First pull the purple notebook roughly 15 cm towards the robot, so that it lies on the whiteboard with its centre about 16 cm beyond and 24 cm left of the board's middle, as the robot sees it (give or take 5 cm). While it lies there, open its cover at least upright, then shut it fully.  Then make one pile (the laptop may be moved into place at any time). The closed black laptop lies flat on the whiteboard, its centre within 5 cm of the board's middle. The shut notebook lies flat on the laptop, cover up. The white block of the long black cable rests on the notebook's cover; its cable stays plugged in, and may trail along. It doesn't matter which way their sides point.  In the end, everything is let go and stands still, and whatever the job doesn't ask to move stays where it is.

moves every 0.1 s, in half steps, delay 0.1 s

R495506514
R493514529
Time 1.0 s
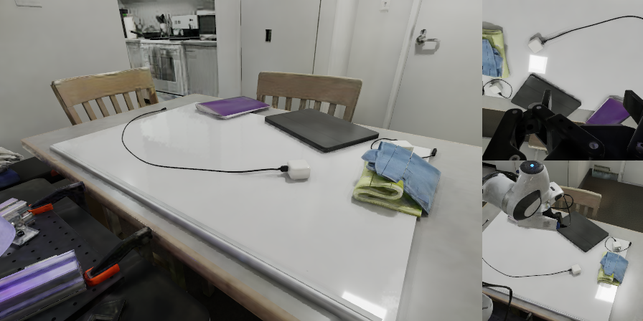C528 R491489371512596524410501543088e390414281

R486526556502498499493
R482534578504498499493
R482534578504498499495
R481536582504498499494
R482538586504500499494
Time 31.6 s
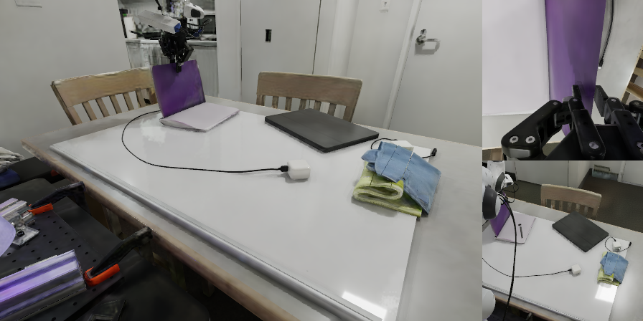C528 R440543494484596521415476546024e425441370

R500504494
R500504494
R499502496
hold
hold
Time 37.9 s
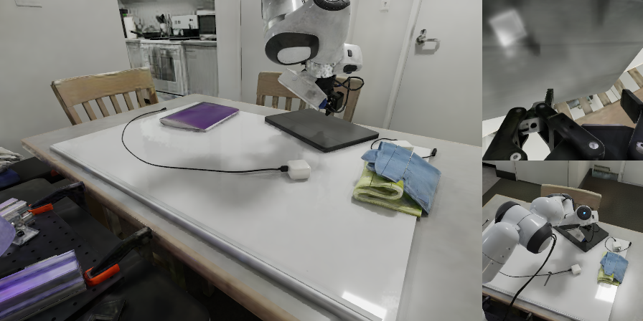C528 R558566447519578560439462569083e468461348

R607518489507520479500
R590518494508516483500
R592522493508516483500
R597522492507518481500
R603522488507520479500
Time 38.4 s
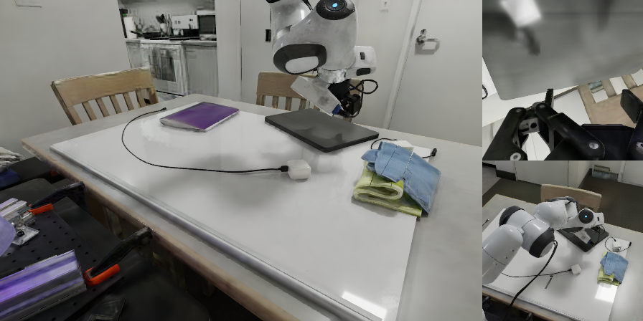C528 R572567443532575558442467575083e470468349

R589522492505516482500
R578522495505514486500
R570520499505514486500
R564516499505514488500
R556516501506512490500
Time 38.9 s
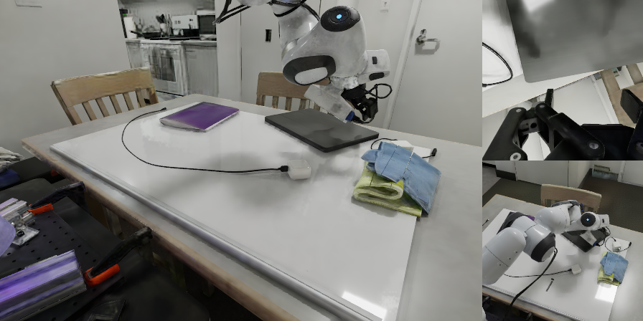C528 R585568440544571555445472579083e471476351

R550516501506510492500
R546516500506510492500
R537516500505508495500
R533516499505508495500
R533516499505508495500
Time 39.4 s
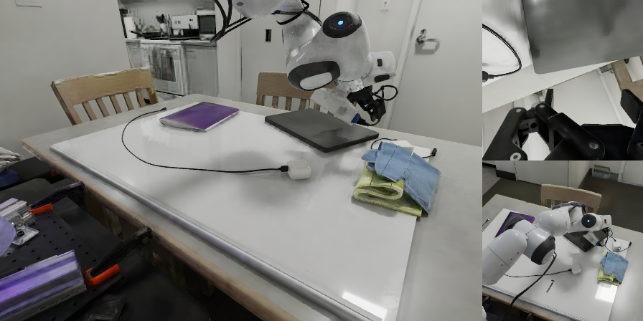C528 R590568439549569554448473581083e471482352

R534516497504508493500
R532516497503508495500
R527516499503506495500
R521516500503504497500
R515516502
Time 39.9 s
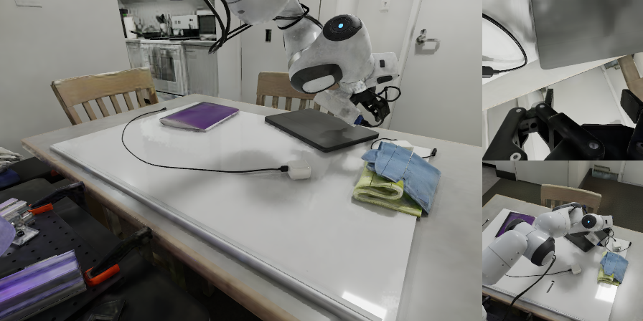C528 R593569438551567553449474582083e471485353

R515514500
R515514500
R513512501
R513504503
R511494503
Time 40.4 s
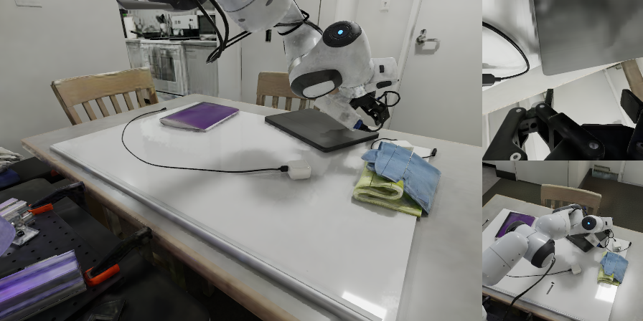C528 R594572438552567553450474582083e471488353

R507488504
R503488503
R501492502
hold
R496502499
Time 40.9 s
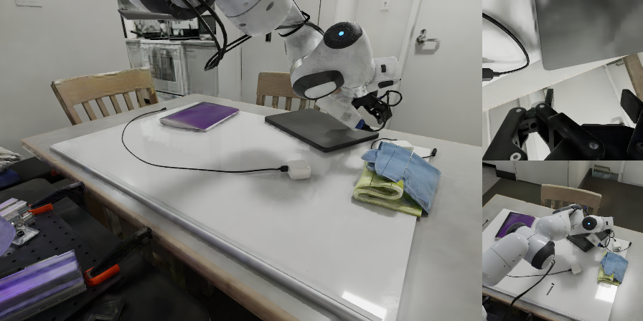C528 R596570439553566553450474582083e471491353

R496502499
R496502499
R496502499
R496502499
R496502499
R498502499
R498502499
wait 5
R507512496500502500500
R515526494501502498500
R519540493
R521548494
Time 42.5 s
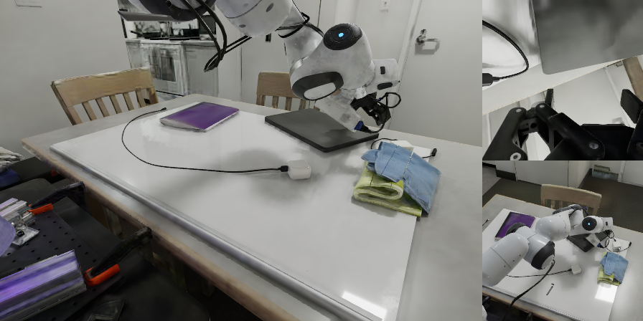C528 R595572439552566553450473582083e471492353

R520548497502502493500
R519542501502502493500
R516526504502502493500
R515510508502502493500
R507502519502500493500
